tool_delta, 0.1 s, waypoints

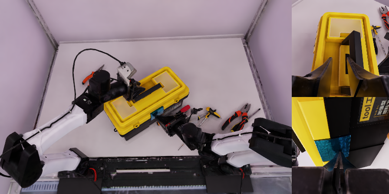R 20 833 386, -55 22 81, 12 97 -18, 0. L -53 726 479, 80 25 55, 58 -5 -81, 27. Camera 956, -4 86 51, 100 4 0

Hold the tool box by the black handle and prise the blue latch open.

R503509496499501499500 L526519495502507525539
